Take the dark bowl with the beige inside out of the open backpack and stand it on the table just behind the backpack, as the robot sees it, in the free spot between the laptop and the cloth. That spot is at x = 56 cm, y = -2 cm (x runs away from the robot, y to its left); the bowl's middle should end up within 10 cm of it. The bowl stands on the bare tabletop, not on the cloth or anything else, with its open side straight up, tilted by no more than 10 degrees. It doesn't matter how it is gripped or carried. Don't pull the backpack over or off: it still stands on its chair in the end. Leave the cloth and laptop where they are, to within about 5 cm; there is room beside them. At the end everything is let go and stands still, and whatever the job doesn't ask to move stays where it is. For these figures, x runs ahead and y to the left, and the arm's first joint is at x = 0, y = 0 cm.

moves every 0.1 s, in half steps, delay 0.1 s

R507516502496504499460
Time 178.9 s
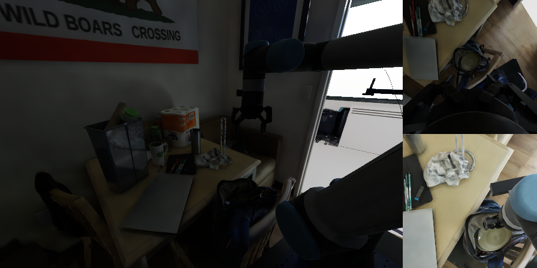C521 R547558388501600498600499493085

R512532505492506500460
R528574509483516499460
R537602512476522497468
R548630515467528495483
R549632517466528497494
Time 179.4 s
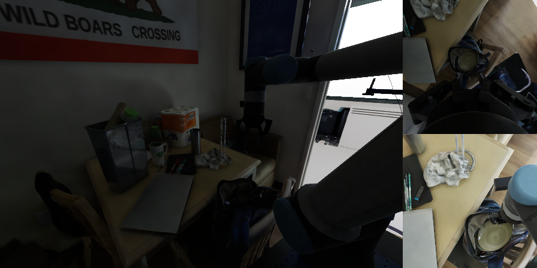C521 R553573390502599485598496481039

R550636515466528497500
R547636511468526497500
R540632503472524496500
R536628496476520497500
R526606488483514499500
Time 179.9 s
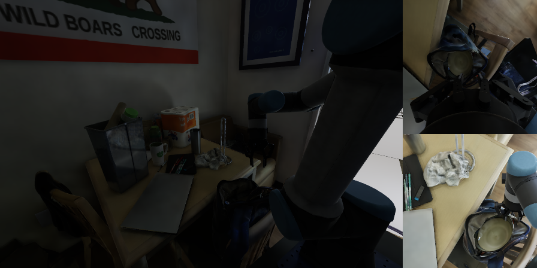C521 R563603393499593463593487464038

R518590482487510500500
R508558483494506500500
R504540484496504499500
R502518491
R500510494
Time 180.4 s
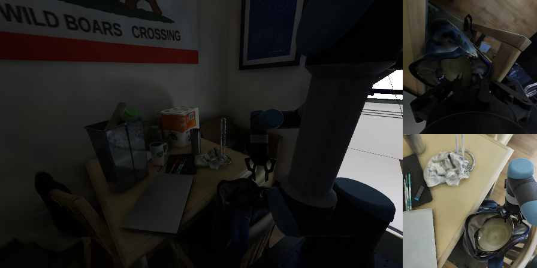C521 R565615391497591458591485461038

R501504496
R501502496
R501502496
R501502496
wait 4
R500508494500502500500
R500516487500504500500
R499534475500508500500
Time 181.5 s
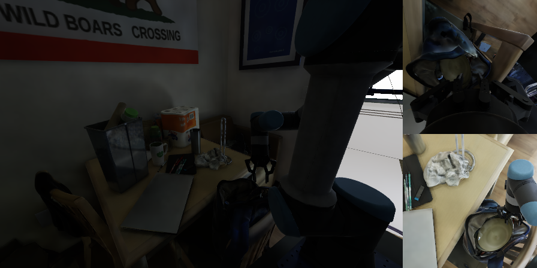C521 R566617389497591458590485460038

R499546469501510502500
R499552469501508502500
R499550475
R497542482
R497536484
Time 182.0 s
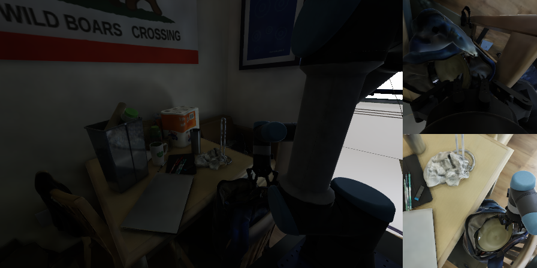C521 R565627383494591458589486456038

R497524490
R498516492
R499506496
hold
hold
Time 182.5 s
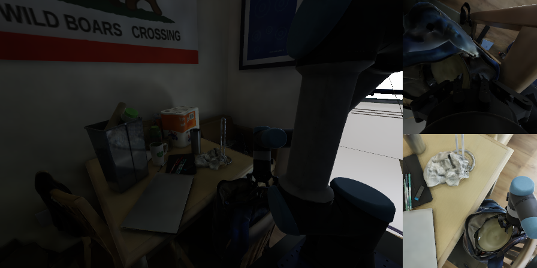C521 R565631382494591458589486456038

hold
hold
R498500501500500500461
R498500501500500500461
R499500502500500500462
R501500502500500500476
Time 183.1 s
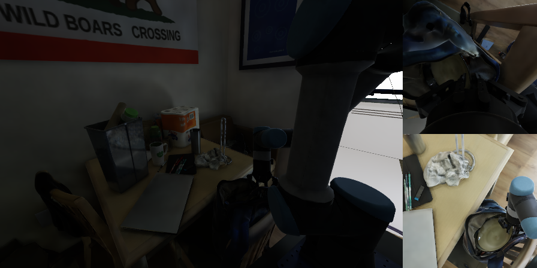C521 R565631382494591458589486456010

R501500502500500500491
R500500500500500500492
R500500500500500500492
R500500500500500500492
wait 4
R499492502496502499492
R499484502493502498492
R496462507486506496492
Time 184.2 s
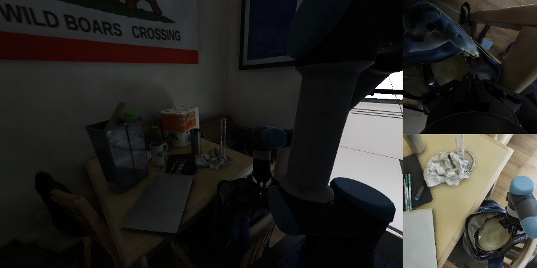C521 R565630382494590456588484455008

R494446508482508495492
R489422512474508491492
R488412508472508489492
R485400504476504488492
R485396500483502492492
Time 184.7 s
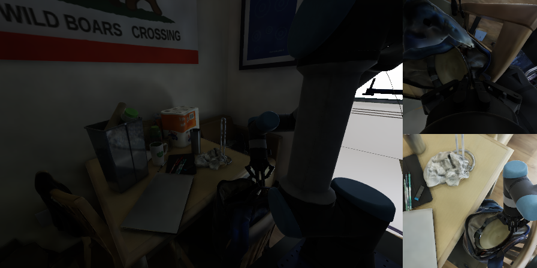C521 R563613383497581441584470455008

R485400504502498501492
R487408512515498510492
R480438531531494522493
R474460545538492529493
R463494565544486535493
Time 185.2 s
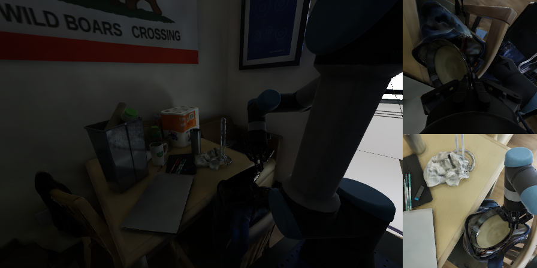C521 R559597388491587451588484455008

R457512575544482537493
R452530585545478539493
R450536587542478538493
R447544590540478536493
R442552594539478534493
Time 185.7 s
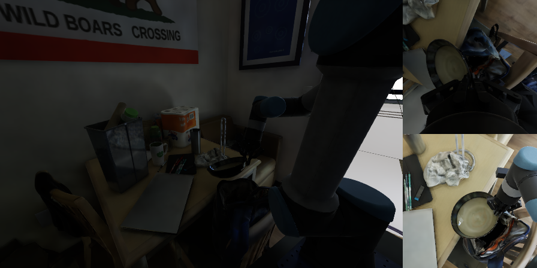C521 R548602406470593478593523470007

R439560597537480533493
R437564598534482532493
R444568585529484527493
R448570573526486524493
R465568550517490514493
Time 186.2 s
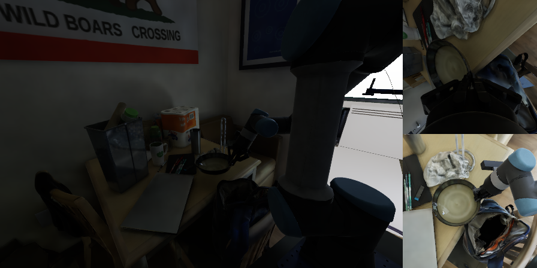C521 R536616427451587497587549492007

R474566533509494508493
R486554517
R489544512
R492526509
R493518506
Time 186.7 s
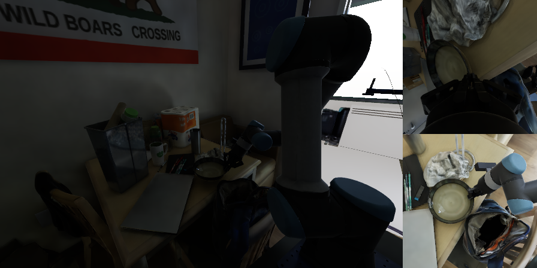C521 R532628431448586498586552496007

R497506503
R497502503
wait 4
R499500502
R500502500
R500504500
